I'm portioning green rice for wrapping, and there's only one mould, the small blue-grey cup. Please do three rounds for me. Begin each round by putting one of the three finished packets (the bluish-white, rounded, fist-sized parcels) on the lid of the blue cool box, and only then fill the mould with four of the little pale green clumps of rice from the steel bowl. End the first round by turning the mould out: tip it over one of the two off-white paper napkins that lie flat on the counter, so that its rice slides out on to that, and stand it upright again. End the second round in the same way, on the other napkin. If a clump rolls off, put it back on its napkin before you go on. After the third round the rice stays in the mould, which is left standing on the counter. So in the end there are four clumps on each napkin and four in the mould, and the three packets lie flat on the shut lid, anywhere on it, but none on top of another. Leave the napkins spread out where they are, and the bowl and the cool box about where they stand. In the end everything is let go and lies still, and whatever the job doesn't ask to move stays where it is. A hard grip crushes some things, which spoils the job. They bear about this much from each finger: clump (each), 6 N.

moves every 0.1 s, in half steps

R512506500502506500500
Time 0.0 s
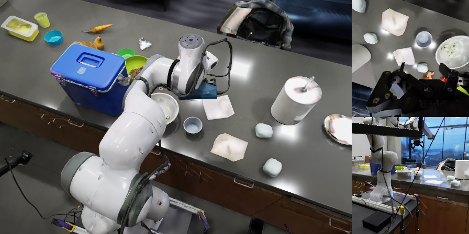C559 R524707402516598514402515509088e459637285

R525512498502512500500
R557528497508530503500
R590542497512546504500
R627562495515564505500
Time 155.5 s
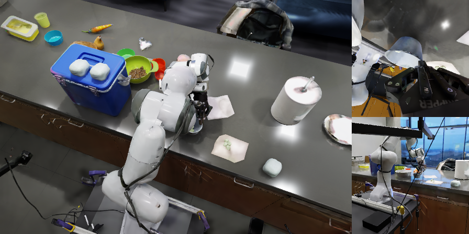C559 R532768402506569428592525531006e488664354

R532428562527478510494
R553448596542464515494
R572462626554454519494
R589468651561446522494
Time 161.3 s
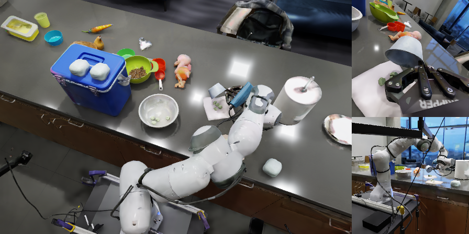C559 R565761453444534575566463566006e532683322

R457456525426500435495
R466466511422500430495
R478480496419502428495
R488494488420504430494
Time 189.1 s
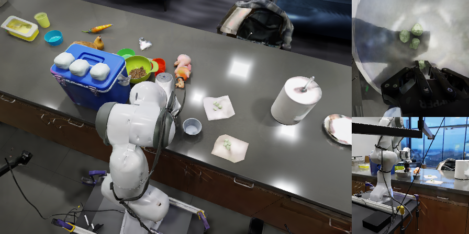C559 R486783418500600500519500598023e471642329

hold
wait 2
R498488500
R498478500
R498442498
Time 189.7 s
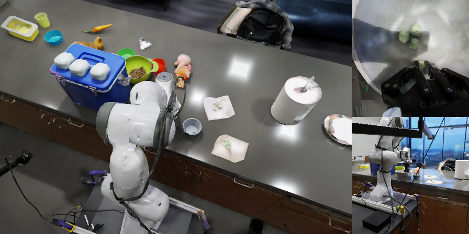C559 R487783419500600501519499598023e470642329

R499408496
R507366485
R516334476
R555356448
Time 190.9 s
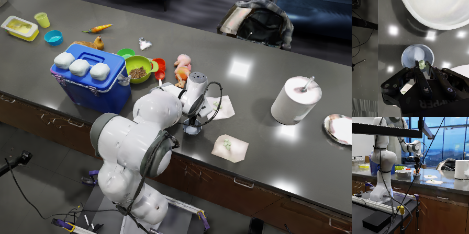C559 R519766401499600499520501598023e470637313

R495520495
R494506497
R494498497
R495496495
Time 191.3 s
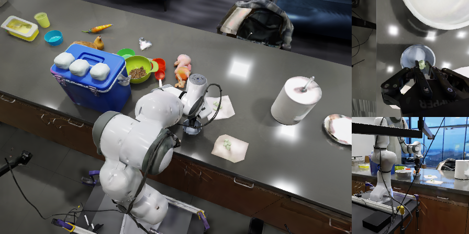C559 R519768401499600499519501598023e470638315

R495496495
R495496493
R495494493
R497494493
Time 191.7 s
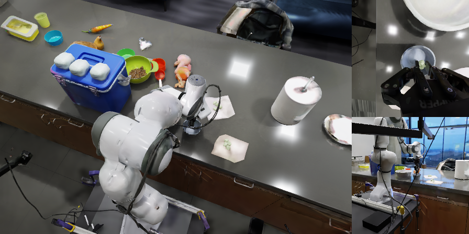C559 R519768401500600500519500598023e470638314

R499494494
R501496496
hold
hold
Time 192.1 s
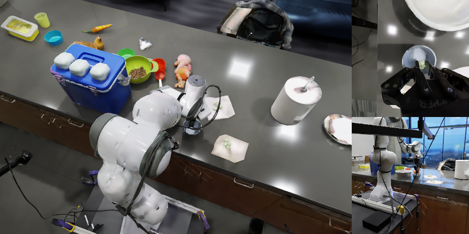C559 R519767400500600500519500598023e469637313

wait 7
R502516502
R502530502
R501554504
R501572504
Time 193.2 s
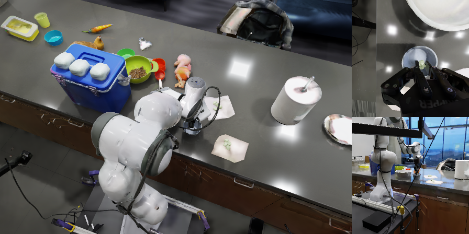C559 R519770400500600501519499598023e470638314

R501570504
R501562504
R503538507498500500513
R503520507498500498513
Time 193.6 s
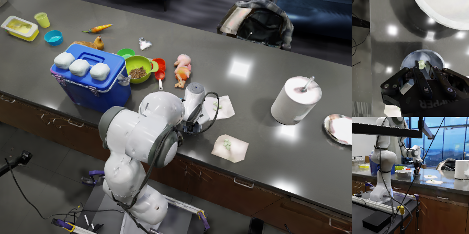C559 R518779399499600500519500598030e473639320

R503508507500500498511
R505502509
R503502507
R503502505
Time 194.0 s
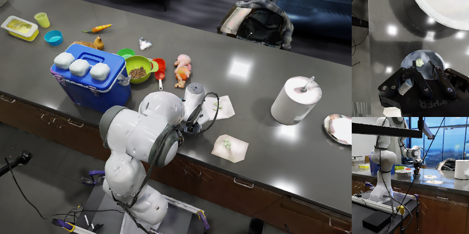C559 R518779400500600500519500598036e474640320

R503502505
R503502505
R501502504
R502502502
hold
R502484502
R502468502
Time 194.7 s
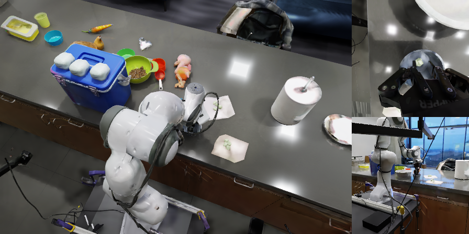C559 R519779401500600501518499598036e474639320

R500428502
R494390497
R476378496498498502500
R460382497498496502500
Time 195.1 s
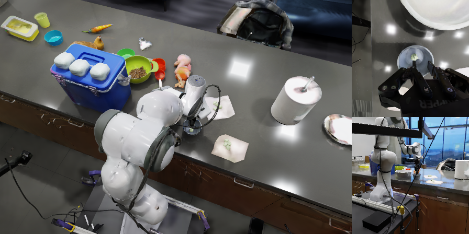C559 R519768403501600501518499598036e471638316

R426412504498480502500
R399442512496464501500
R364466524496448501500
R343480533495436503500
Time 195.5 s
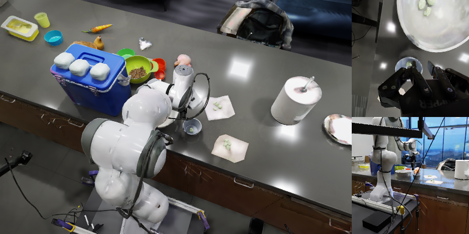C559 R504759409502600502500498600036e465637310

R343488533495434503500
R351490528495434503500
R383500519495444503500
R411510514495452503500
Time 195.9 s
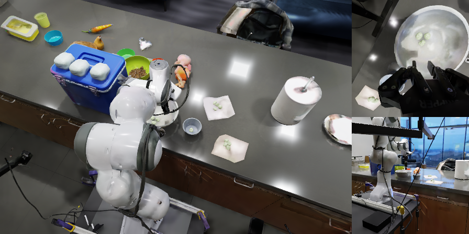C559 R484759415502600502472499596036e462637311

R440542510495468503500
R456570511497480506500
R474574508497490504500
R487570504497494504500
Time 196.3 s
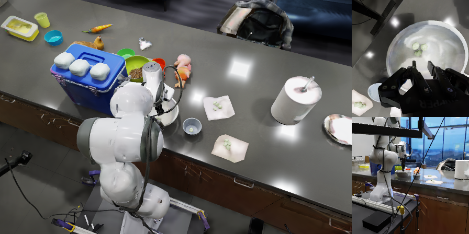C559 R475765417501600501461500592036e463638316

R498546498
R501522496
R503504496
R505496497
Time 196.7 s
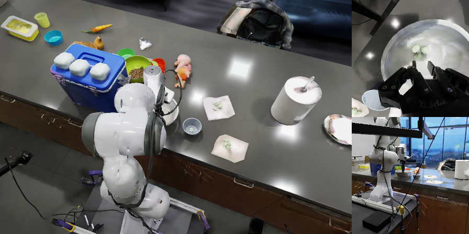C559 R474772417500600499460501592036e464639321

R505494497
R505494495
R505494495
R503494494
R503494494
R503494494
R503496494
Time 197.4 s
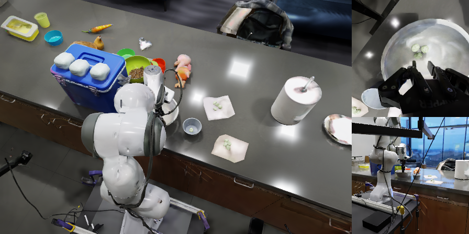C559 R474771418500600500459500591036e464639320

R501500494
R499502492
R499502494
R499502496
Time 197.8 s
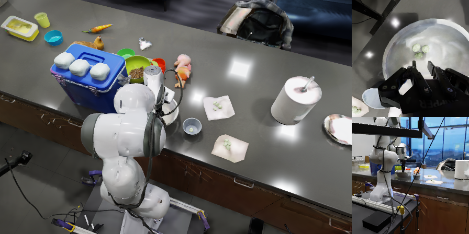C559 R474771417500600500459500591036e464639320

hold
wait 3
R500510500500492500500
R500522500500486500500
R500536502500484500500
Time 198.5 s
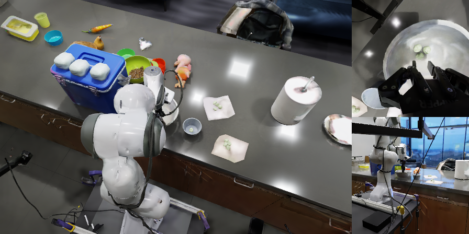C559 R474772416500600499456501590036e464639320

R501546506502486500500
R500552510502490500500
R500554512
R502550512
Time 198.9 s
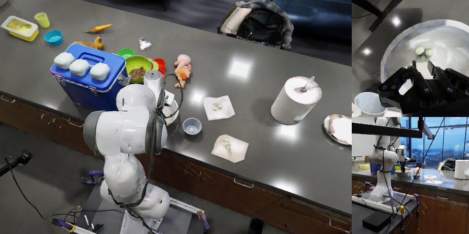C559 R474777415500600500452500588036e465639323

R502546511
R501538508
R497532506
R495524505
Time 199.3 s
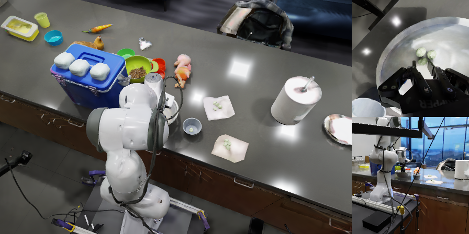C559 R474781415500600500451500587036e466640325

R491520505
R493516507
R493514507
R492512509
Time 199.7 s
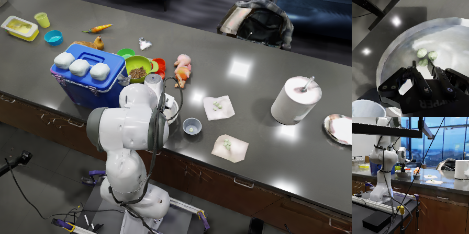C559 R474782415500600500451500587036e466640326

R492512509
R492512509500500500490
R492512509500500500490
R494512509500502500492
R497510508
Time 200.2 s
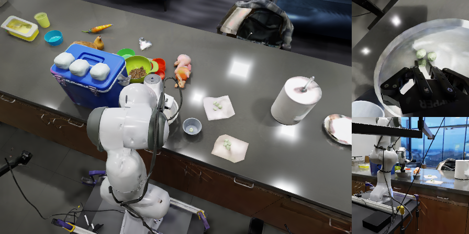C559 R473782415500600500450500587026e466641326

R497508506
R499504506
R499504506
R499502504
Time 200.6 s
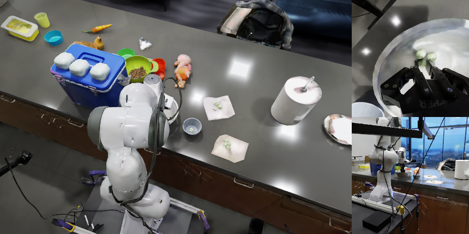C559 R473783415500600500451500587026e466641327

R499502504
hold
R500492500
R500482498
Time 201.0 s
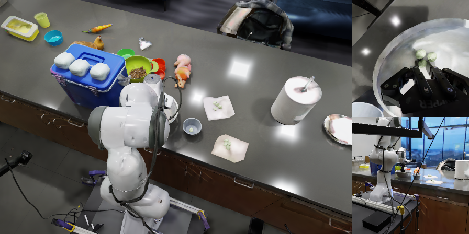C559 R473783416500600500452500588026e467641327

R500450498
R499418496
R508372491
R513334482
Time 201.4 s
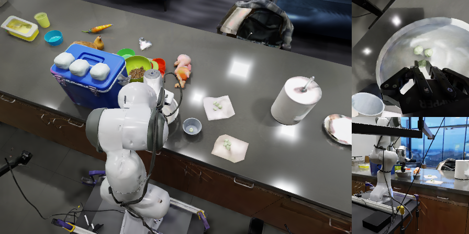C559 R474775418501600499452501588026e465640323

R549344461
R582370443
R625420421
R651460409
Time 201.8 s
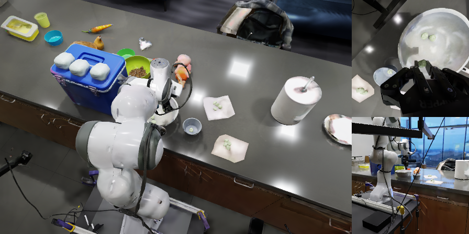C559 R488758414502600500453501588026e464637311

R658488403499496506500
R654500402499496506500
R619522416501494504500
R590540434501494504500
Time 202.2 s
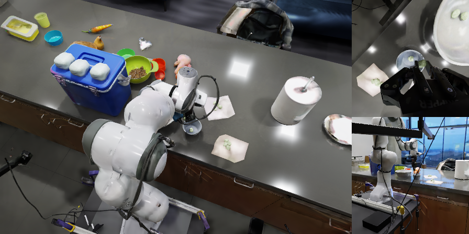C559 R511760403501600498454502589026e466636309

R545546459504494503500
R518548479504494501500
R502530490504494501500
R497512493504494501500
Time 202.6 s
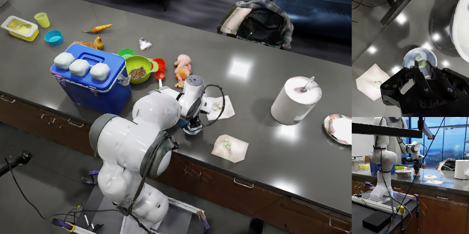C559 R517768399500600498454502589026e469637312

R497496493504494501500
R497490495506494501500
R497488495506494501500
R497488493504496501500
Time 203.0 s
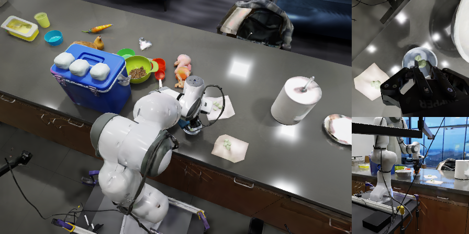C559 R517768399501600498452502588026e470637313

R495488491
R495490491
R495494493
R495496495
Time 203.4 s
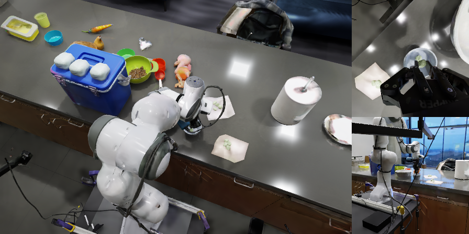C559 R517767398500600500451501587026e469637311

hold
hold
hold
R500502502
R502502502
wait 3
R502502502
R502502502
R501514504
R501526504
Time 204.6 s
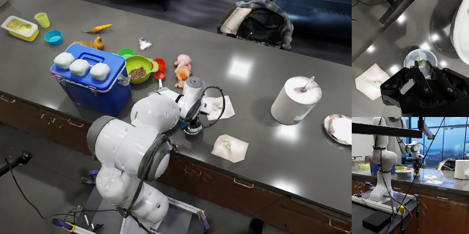C559 R517767398500600500451500587026e469637311

R501548504
R501566506
R501564504
R501556504
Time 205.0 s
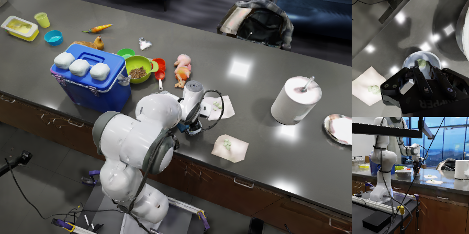C559 R517775398500600499451501587026e471638315

R501536504502500500507
R501518504502500500507
R502506502502500500505
hold
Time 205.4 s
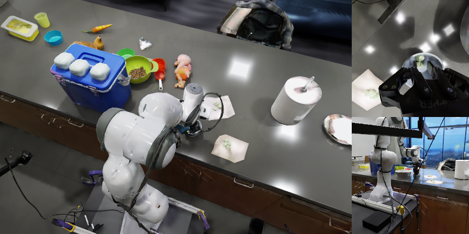C559 R517778398500600499452500588033e472639318

hold
hold
hold
hold
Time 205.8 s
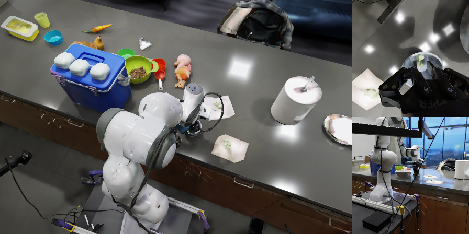C559 R517778398500600500452500588033e472639317

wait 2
R500486500
R500472500
R496430499
R494390501
R473378506498494500500
R451384512498490500500
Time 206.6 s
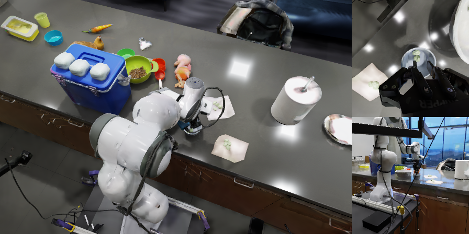C559 R516767400500600502451499587033e469637312

R410416528496480499500
R378448541496470499500
R351472552494464501500
R338484558494462501500
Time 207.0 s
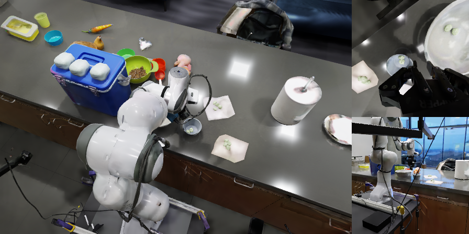C559 R499759407501600503437498578033e464636307

R340488559494462501500
R346488562494464501500
R373502554494468501500
R397518548492472501500
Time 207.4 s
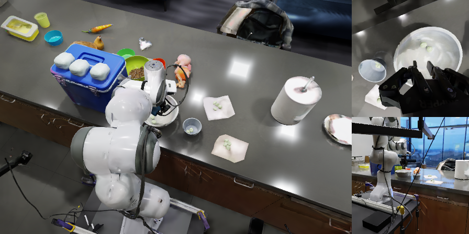C559 R475758415501600503422499563033e461636309

R427550537492482501500
R450576532494492501500
R473576526
R488566522
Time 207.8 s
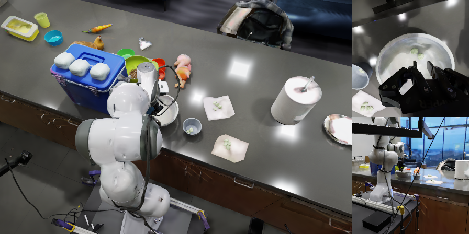C559 R467768418499600501419498558033e462638317

R497540518
R500518514
R500502514
R502494514
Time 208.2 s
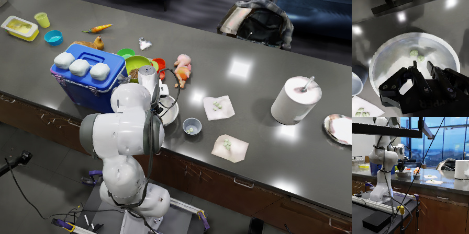C559 R467772418498600500419498558033e463639321

R502494512
R500494512
R501498508
R499500504
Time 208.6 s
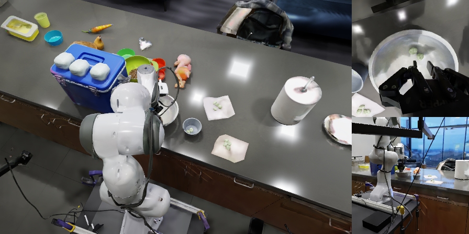C559 R467771420500600501419499559033e463639321

hold
hold
hold
hold
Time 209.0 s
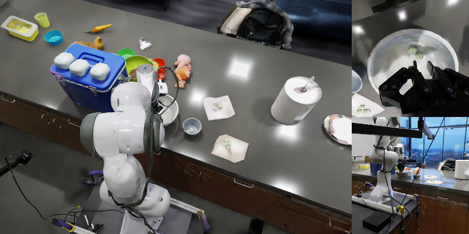C559 R467771420500600501419500559033e463639322

hold
hold
hold
hold
